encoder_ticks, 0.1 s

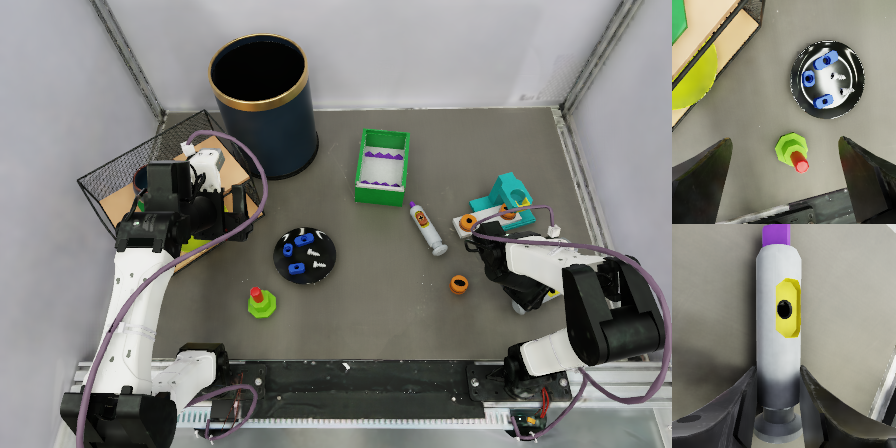R joints 12 84 33 -47 48 72, 176 -371 25, 7 -74 -67, -85 -40 36, 32. L joints -2 60 64 -53 13 0, 259 266 224, 64 -23 -74, -17 -97 16, 87. Camera -157 31 965, 48 3 -87, 1 -100 -3
2184,3001,2429,1513,2592,2867,32,2027,2726,2771,1449,2190,2048,87

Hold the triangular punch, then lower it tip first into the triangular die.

2184,3001,2429,1513,2592,2867,45,2027,2726,2771,1449,2190,2048,88
